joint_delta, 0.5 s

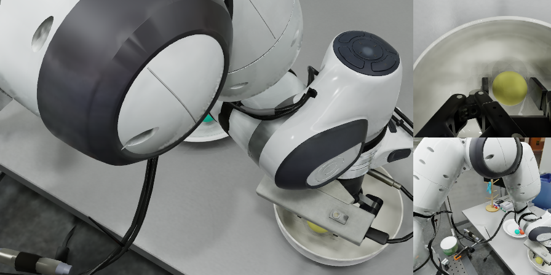R joints -12 41 -5 -117 8 158 -23, 546 -179 32, -1 0 -100, 1 100 0, 53. Camera 63 -280 893, 49 30 -82, 51 -86 0

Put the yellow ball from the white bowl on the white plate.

R500500501499500505500487
